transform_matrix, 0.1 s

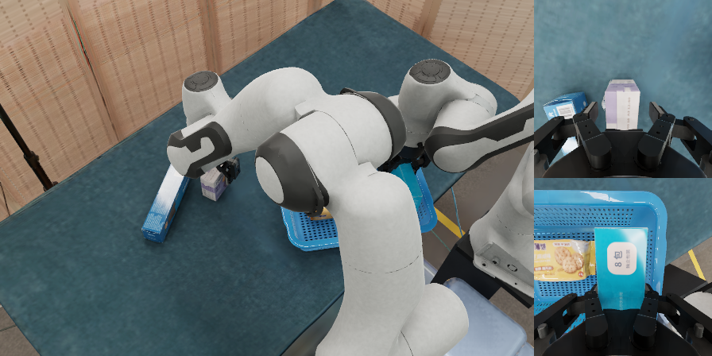R 252 -139 144, -2 -1 -100, -56 -83 2, 49. L 585 148 73, 0 0 -100, -94 -35 0, 73. Camera -54 565 1174, 41 -38 -83, -68 -73 0
right matrix: 0.826 -0.563 -0.024 0.252 -0.564 -0.826 -0.013 -0.139 -0.013 0.024 -1.000 0.144; gripper: 0.049
left matrix: 0.349 -0.937 0.000 0.585 -0.937 -0.349 0.000 0.148 0.000 0.000 -1.000 0.073; gripper: 0.073

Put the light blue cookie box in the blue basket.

right matrix: 0.828 -0.561 0.001 0.254 -0.561 -0.828 -0.002 -0.139 0.002 0.001 -1.000 0.131
left matrix: 0.350 -0.937 0.002 0.587 -0.937 -0.350 0.000 0.148 0.000 -0.002 -1.000 0.070; gripper: 0.069
